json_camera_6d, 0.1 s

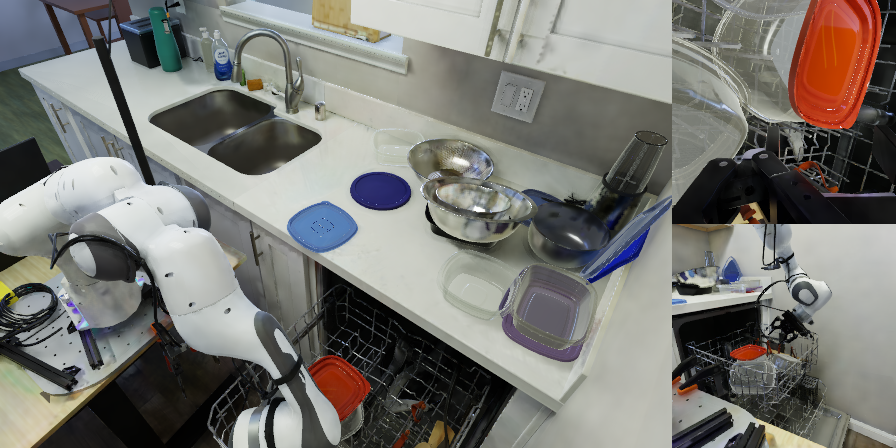R -27 465 918, 26 10 96, 24 -97 4, 64. Camera 776, 0 -74 -67
{"arm": {"position": [-0.027, 0.465, 0.918], "rotation": [-0.935, -0.222, 0.275, 0.241, -0.970, 0.035], "gripper": 0.064}}

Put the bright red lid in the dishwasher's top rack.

{"arm": {"position": [-0.039, 0.437, 0.892], "rotation": [-0.942, -0.227, 0.247, 0.239, -0.971, 0.016], "gripper": 0.087}}
